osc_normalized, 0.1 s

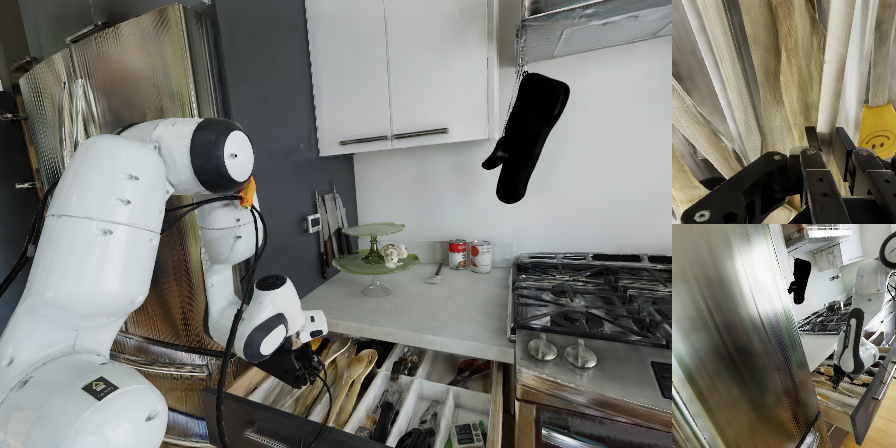R 525 55 -93, 37 5 -93, 14 98 10, 13. Camera -137 -413 454, 87 46 -17, 45 -89 -9

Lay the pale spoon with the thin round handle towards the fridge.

[-0.069, 0.009, 0.054, 0.012, 0.044, 0.001, 1.00]
